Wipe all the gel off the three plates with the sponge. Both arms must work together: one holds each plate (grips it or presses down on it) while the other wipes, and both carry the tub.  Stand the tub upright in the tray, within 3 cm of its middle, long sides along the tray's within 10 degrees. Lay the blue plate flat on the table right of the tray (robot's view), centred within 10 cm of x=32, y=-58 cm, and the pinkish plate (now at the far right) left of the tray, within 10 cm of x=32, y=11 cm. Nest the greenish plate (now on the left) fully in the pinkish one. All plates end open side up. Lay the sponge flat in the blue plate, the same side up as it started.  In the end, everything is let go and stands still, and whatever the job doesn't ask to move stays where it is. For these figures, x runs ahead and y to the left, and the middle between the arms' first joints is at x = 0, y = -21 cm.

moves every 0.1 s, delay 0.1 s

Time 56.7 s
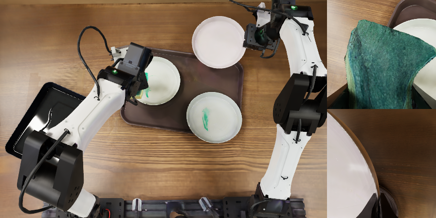C572 R566707377472593526595530493003 L472700341488588547596498528052

R483494503496528506499
R483494502496528506499
R484494503496528506499
R484495503496528506499
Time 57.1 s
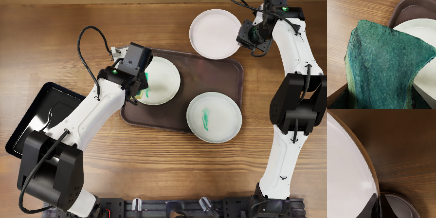C572 R563708379475592529588534467003 L472700341488588547596498528052

R484495504497528506499
R484496504497529506499
R485498503496529506499
R485500503495529505499
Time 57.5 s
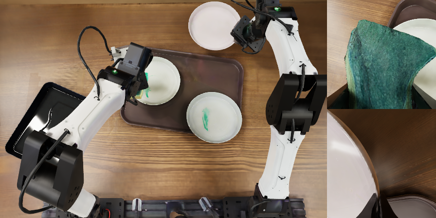C572 R559708382478592533575537445003 L472700341488588547596498528052

R486501504496528505499
R486502507497528505499
R486502510497529505499
R487506512497529505499
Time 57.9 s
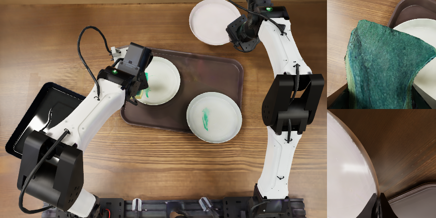C572 R556707383483593533556537426003 L472700341488588547596498528052

R486513510496529505499
R490525503494522503499
R493531500494515501499
R495530500495509500499
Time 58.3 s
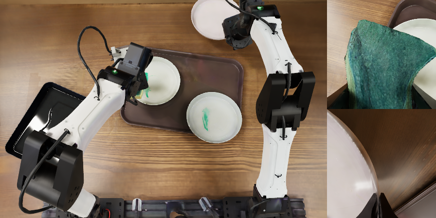C572 R553711385486593534535536414003 L472700341488588547596498528052

R495527500497505499499
R495523499497503499499
R495521498498502499499
R495522496497502498499
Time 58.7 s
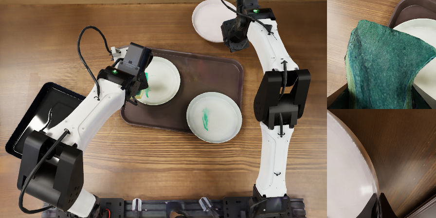C572 R554716386487594532530535411003 L472700341488588547596498528052

R495523494497501498499
R495526492496501498499
R494527491495501498499
R494526492495501498499
